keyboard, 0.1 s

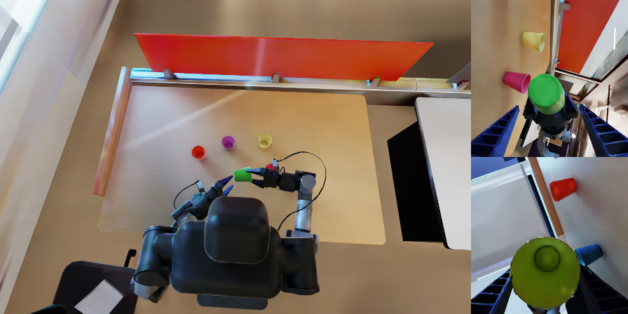R 55 1158 295, -94 17 30, 7 94 -33, 75. L -25 1142 257, 66 24 72, -1 -94 33, 84. Camera 1346, 0 95 32, 100 0 0

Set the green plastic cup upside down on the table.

R> r1 j1 x40 L> d2 s1
